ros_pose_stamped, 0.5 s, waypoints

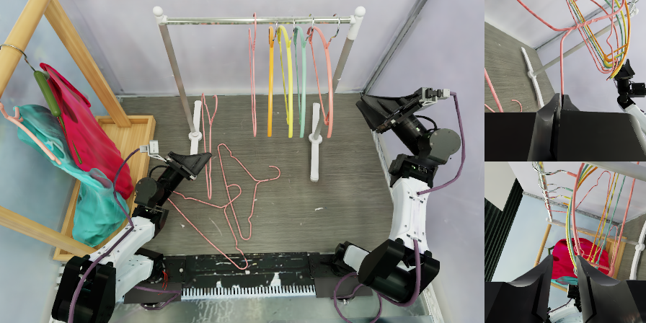R 336 -291 437, 79 57 22, 31 -7 -95, 31. L 297 119 254, 77 -61 19, -43 -27 87, 3. Camera -86 28 947, 46 -2 -89, -3 -100 1
right_pose: {position: {x: 0.3356, y: -0.2912, z: 0.4367}, orientation: {x: -0.586, y: 0.219, z: -0.436, w: 0.647}}
right_gripper: {position: 0.0311}
left_pose: {position: {x: 0.2966, y: 0.1188, z: 0.2543}, orientation: {x: 0.623, y: 0.129, z: 0.495, w: 0.592}}
left_gripper: {position: 0.0032}

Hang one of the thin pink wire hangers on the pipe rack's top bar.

right_pose: {position: {x: 0.3356, y: -0.2912, z: 0.4367}, orientation: {x: -0.586, y: 0.220, z: -0.435, w: 0.647}}
right_gripper: {position: 0.0315}
left_pose: {position: {x: 0.3461, y: 0.0501, z: 0.4456}, orientation: {x: 0.505, y: 0.117, z: 0.470, w: 0.714}}
left_gripper: {position: 0.0000}
